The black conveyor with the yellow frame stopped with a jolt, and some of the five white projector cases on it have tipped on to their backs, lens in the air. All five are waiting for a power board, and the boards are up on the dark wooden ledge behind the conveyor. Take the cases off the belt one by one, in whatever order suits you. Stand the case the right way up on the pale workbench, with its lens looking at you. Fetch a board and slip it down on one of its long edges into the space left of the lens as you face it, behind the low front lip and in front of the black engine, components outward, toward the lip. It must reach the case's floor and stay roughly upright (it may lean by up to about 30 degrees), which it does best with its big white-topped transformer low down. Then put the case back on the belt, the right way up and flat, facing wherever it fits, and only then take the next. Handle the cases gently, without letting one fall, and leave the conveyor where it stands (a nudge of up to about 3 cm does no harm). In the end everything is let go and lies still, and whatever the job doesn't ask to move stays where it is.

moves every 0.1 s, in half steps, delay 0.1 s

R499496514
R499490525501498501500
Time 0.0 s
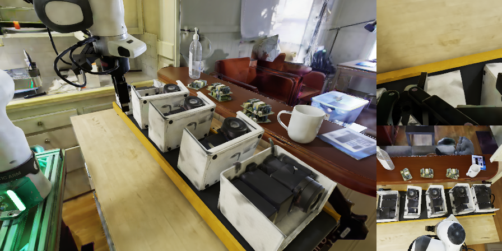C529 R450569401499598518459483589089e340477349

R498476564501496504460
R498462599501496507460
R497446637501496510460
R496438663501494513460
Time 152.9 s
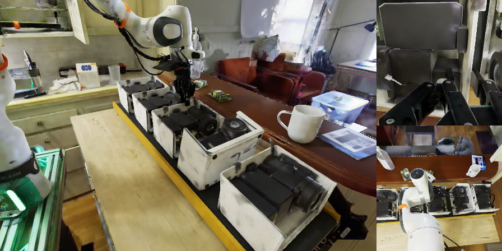C529 R500583445509599492445511583029e404475382

R485354435531494526512
R496364418531494523512
R513390394526494520510
R526412380520494517500
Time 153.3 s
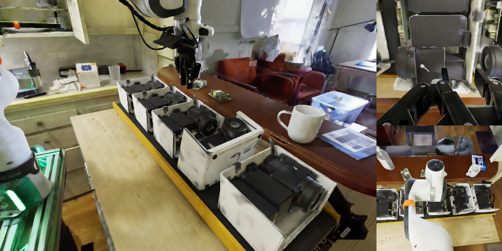C529 R501560434501600505444496583041e396471376

R538434372516494515500
R545448371513494515500
R553466377513494515500
R561480383513492515500
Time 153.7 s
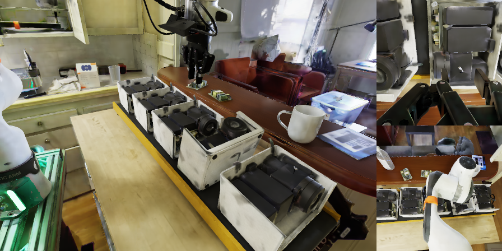C529 R508549410497599510445490583040e395471372

R572506389513492515500
R582524394512492513500
R590548397512492513500
R597564402512492513500
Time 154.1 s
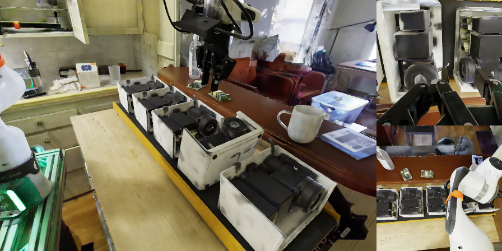C529 R518548388493599512444486582040e403473369

R600580405512492513500
R604588406511492515500
R589592431511492512500
R573594456509494510500
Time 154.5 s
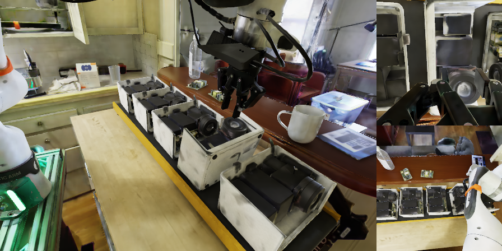C529 R529558371490599513444484581040e417480366

R546578491510494508500
R525560515510494505500
R514532528510494502500
R510512529508496500500
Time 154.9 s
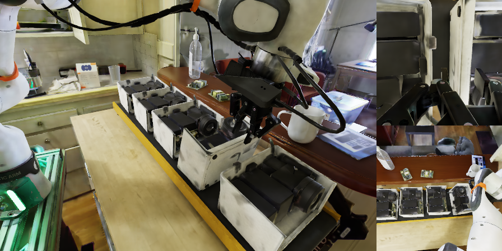C529 R537572363485598513444481581040e428488363

R508500527510496499500
R508500527509496498500
R507502529508496500500
R506502527508496500500
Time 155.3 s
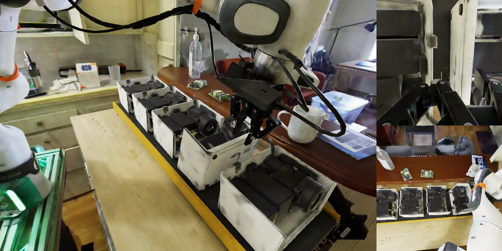C529 R537573363485598514444480580040e429489363

R504502523506496500500
R504504513
R503504506
hold
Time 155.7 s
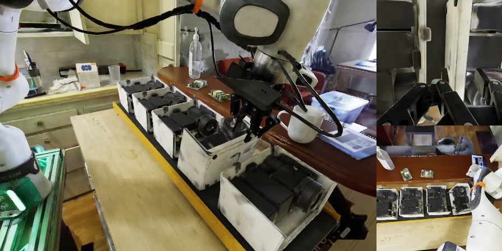C529 R538573367485598516442478579040e429489364

hold
R497498497
R496498498
R496496498
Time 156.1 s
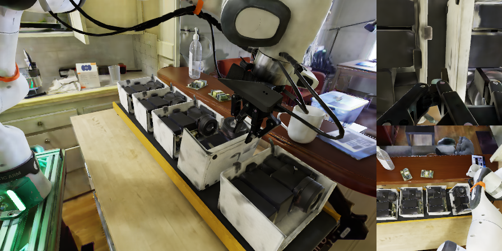C529 R538573366485598516442478579040e430490364

R497498500
hold
hold
hold
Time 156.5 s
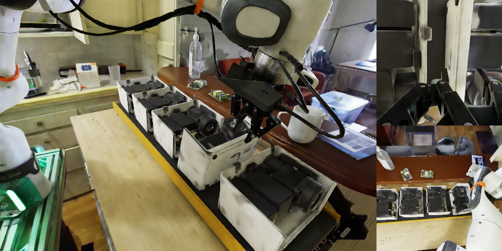C529 R538573366485597516442478579040e430490364

R497514503
R496530504
R493548507
R491562508
R492562510
R492556510
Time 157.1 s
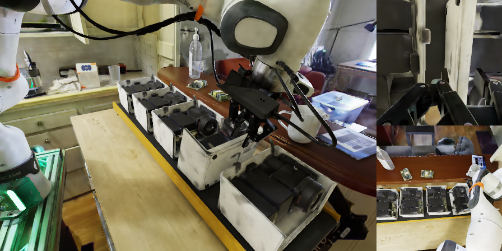C529 R537578367483597516443477579040e431490364

R493542507
R496528504
R497516503
R499510501
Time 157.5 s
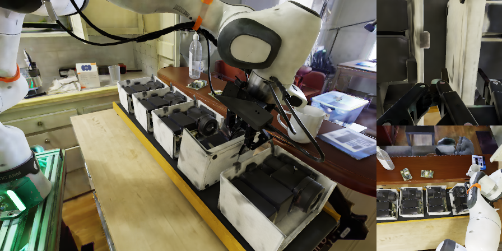C529 R536584368483597516443477579040e431491365

R499508501
R499506501
R499506501
R497504503
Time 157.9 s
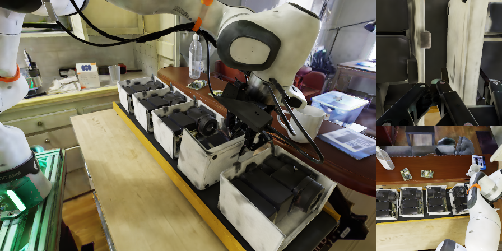C529 R537585368484597516443477579040e431491365

R494500503
R494496503
R494494503
R496494501
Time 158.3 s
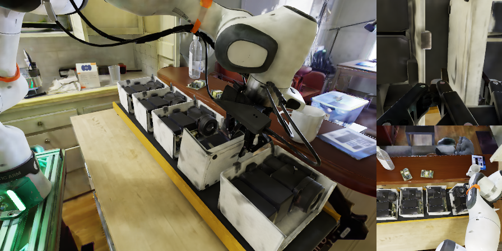C529 R536586368485597516443478579040e431490365

R499496501
hold
hold
hold
